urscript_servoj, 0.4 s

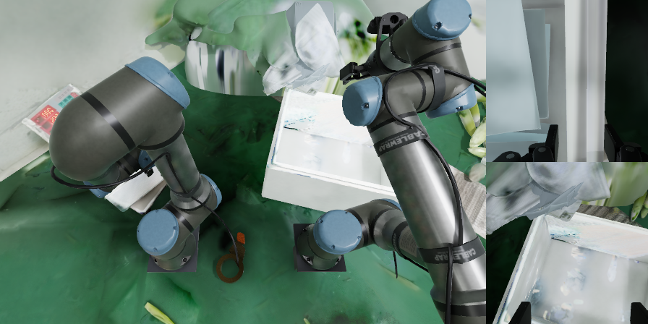R joints -73 -53 -112 -79 83 14, 366 -315 670, 47 -1 -88, 1 -100 1, 88. L joints -41 -97 -147 -25 91 92, 314 413 230, 1 1 -100, -69 -72 -1, 44. Camera -194 17 1204, 49 -1 -87, 0 -100 0
servoj([-1.2785, -0.9304, -1.9550, -1.3750, 1.4477, 0.2465]) # right
rq_move(0) # right
servoj([-0.7186, -1.6877, -2.5651, -0.4379, 1.5934, 1.6130]) # left
rq_move(127) # left

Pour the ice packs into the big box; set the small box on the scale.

servoj([-0.7217, -1.6925, -2.5637, -0.4411, 1.5981, 1.6146]) # left
rq_move(254) # left
